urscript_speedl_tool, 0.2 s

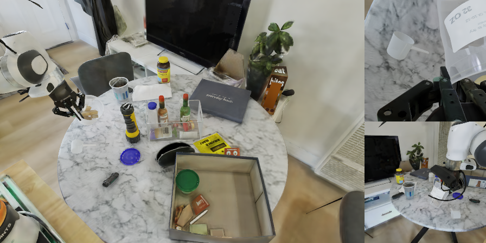R -410 584 603, 22 97 0, 70 -16 69, 10. Camera 743, 1 71 71, 100 -2 0

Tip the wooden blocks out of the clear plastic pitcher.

speedl(in_tool([-0.032, -0.010, 0.059, 0.08, 0.70, 0.19]), a=5)
rq_move(255)
